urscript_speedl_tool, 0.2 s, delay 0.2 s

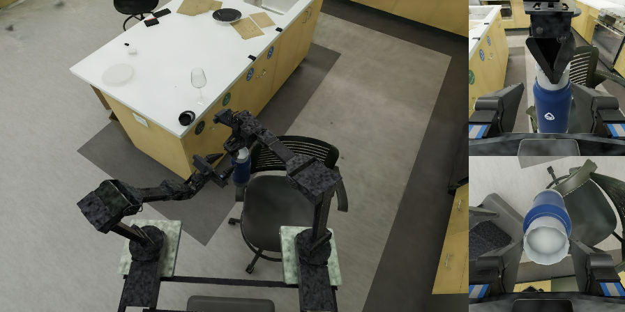R 28 865 526, -3 100 -2, 71 3 70, 65. L -26 858 486, 68 17 71, 72 0 -69, 69. Camera 1112, 0 86 51, 100 0 0

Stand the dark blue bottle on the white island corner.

speedl(in_tool([0.000, 0.002, 0.002, 0.00, 0.00, 0.00]), a=5) # right
rq_move(166) # right
speedl(in_tool([0.000, 0.000, 0.000, 0.00, 0.00, 0.00]), a=5) # left
rq_move(2) # left
